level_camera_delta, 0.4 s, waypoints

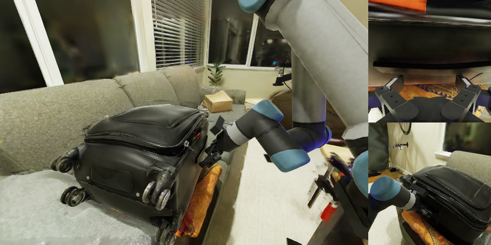R 73 371 459, -59 77 24, 38 0 93, 85. Camera 610, -1 43 90, 100 1 0

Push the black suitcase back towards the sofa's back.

R475495515501500500499
